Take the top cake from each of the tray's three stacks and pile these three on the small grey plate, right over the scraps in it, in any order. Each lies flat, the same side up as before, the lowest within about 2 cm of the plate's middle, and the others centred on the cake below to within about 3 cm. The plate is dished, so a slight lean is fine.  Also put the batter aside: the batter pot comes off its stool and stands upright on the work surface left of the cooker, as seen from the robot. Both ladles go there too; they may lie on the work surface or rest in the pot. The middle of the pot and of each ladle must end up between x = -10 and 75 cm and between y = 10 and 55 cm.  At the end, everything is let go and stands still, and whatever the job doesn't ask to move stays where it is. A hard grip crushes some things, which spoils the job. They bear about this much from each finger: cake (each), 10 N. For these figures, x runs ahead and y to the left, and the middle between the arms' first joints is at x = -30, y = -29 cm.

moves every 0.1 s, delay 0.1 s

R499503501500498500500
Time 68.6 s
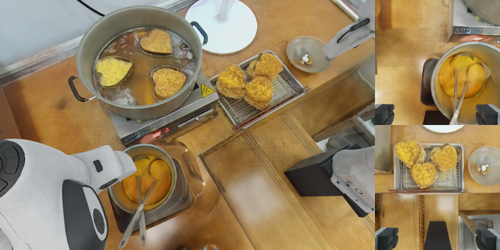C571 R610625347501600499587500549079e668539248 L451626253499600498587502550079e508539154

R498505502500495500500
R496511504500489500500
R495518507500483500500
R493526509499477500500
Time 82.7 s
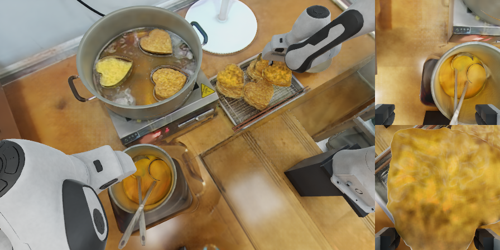C571 R608703392501600501401501513075e632560332 L451626253499600498587502550078e508539154

R526502523499497500500
R531502526499496500500
R524501520499496500500
R526501522499497500500
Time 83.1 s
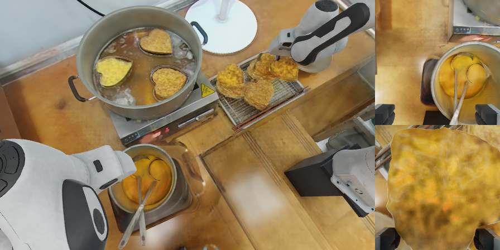C571 R616703399501600501401501513075e637561335 L451626253499600498587502550078e508539154

R527501523499497500500
R531501527499497501500
R524501521499496501500
R526502523499496500500
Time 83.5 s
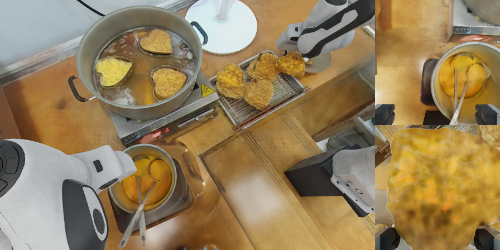C571 R625703406500600501401500513075e642563337 L451626253499600498587502550078e508539154

R528502524499496500500
R531502528499497500500
R523501522499497500500
R525501523499497500500
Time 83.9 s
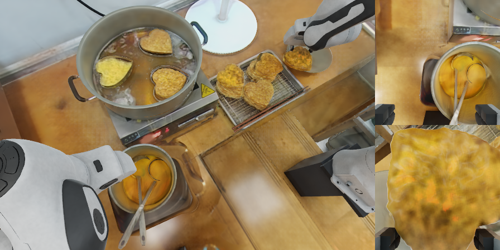C571 R634704413501600501401501513075e647565340 L451626253499600498587502550078e508539154

R526502524499496501500
R530502528499496501500
R534507530499496501500
R536513531499497500500
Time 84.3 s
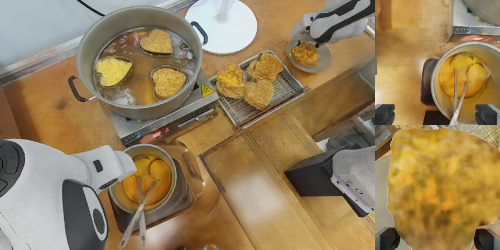C571 R643704420500600501401500513075e651568342 L451626253499600498587502550078e508539154

R525513524499497500500
R517520520499496500500
R510524516499496501500
R508525514499496501500
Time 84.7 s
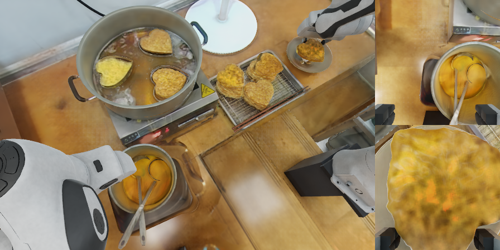C571 R651708425501600500401501513075e656574346 L451626253499600498587502550078e508539154

R505518510499496501500
R504516509499496500500
R503513508500496500500
R503512508500497500500
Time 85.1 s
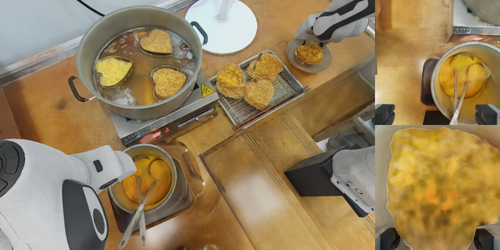C571 R653714427501600500401501513075e657579348 L451626253499600498587502550078e508539154

R503511507500497500500
R504510507500497500500
R503507506500497500500
R502506506500496500500
